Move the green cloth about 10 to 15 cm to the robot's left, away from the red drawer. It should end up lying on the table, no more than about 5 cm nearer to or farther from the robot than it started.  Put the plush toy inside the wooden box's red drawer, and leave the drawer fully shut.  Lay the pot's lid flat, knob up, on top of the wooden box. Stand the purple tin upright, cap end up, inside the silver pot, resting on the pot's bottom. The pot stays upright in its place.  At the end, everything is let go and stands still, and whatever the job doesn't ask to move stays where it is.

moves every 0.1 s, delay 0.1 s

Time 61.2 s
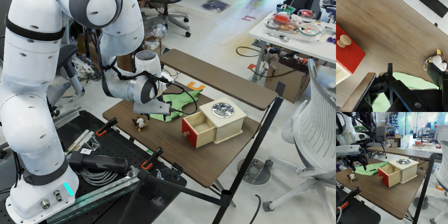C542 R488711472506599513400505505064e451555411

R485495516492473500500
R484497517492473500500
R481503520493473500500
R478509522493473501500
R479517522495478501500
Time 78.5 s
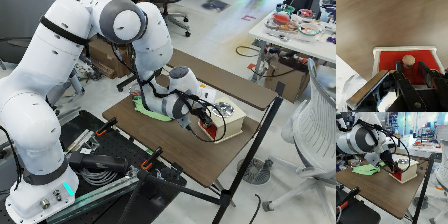C542 R543718470536591519453500588035e464574425

hold
hold
hold
hold
R493491497
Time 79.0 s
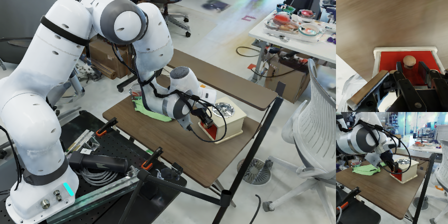C542 R543718470536591519452500588035e464573424

R487483493
R479467487501500499521
R471452481501501499521
R468446478500501500539
R467445477500501500530
R470454479500500501531
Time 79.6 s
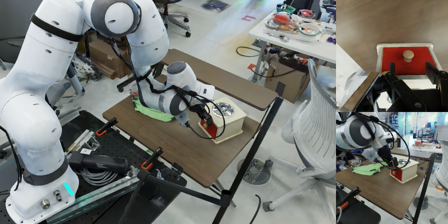C542 R540707467538590520453500588066e459567421

R473464480499500501522
R477476484499500501513
R481486487
R484492489
R486495491
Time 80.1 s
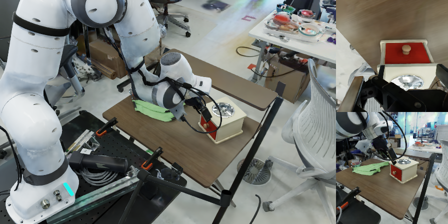C542 R536700464538590520452500588089e453559416

R487495492
R488494493
R490494494
R492494496
R496496498
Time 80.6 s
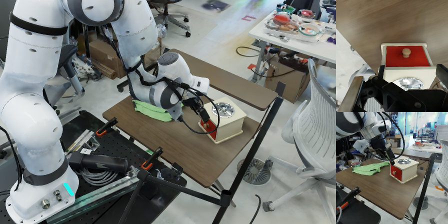C542 R534699463537591520452501588089e452558416

R498498499
hold
R502502501
R502502501
R502502501
R502502501
R502502501
R502502501
R502502501
R502502501
R502502501
R502502501
R502502501
R502502501
R502501501
R502501501
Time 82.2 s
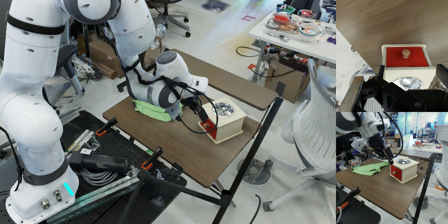C542 R533698462537591519453500588089e451557415

hold
hold
hold
hold
hold
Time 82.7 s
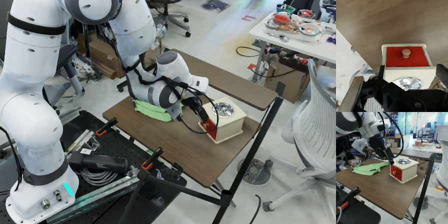C542 R533698462537591519453501588089e451557415

hold
hold
hold
hold
hold
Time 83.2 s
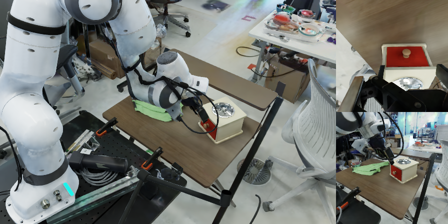C542 R533698462537591519453501588089e451557415

hold
hold
hold
hold
hold
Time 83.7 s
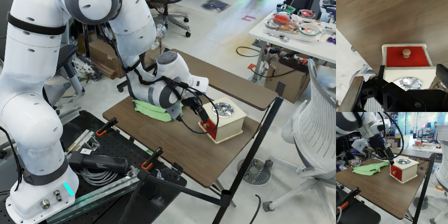C542 R533698462537591519453501588089e451557415

done
